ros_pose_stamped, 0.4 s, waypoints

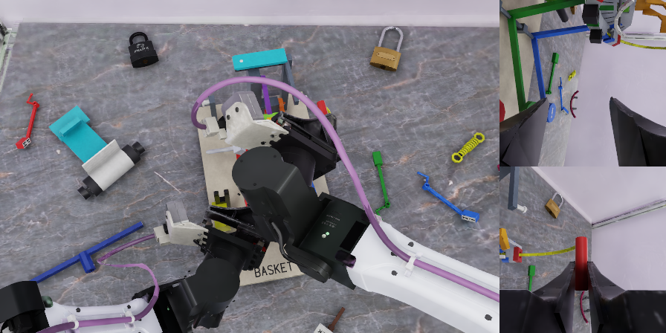R 353 -88 273, 96 -20 -18, 4 -56 83, 11. L 264 -18 141, 92 -34 -20, 15 -17 97, 60. Camera 5 6 868, 42 1 -91, 0 -100 -1
right_pose: {position: {x: 0.3526, y: -0.0883, z: 0.2732}, orientation: {x: 0.706, y: 0.300, z: 0.528, w: 0.364}}
right_gripper: {position: 0.0112}
left_pose: {position: {x: 0.2639, y: -0.0181, z: 0.1414}, orientation: {x: 0.660, y: 0.408, z: 0.387, w: 0.498}}
left_gripper: {position: 0.0599}

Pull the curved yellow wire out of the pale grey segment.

right_pose: {position: {x: 0.3529, y: -0.0848, z: 0.2780}, orientation: {x: 0.675, y: 0.335, z: 0.504, w: 0.421}}
right_gripper: {position: 0.0000}
left_pose: {position: {x: 0.2639, y: -0.0181, z: 0.1415}, orientation: {x: 0.660, y: 0.408, z: 0.387, w: 0.498}}
left_gripper: {position: 0.0600}
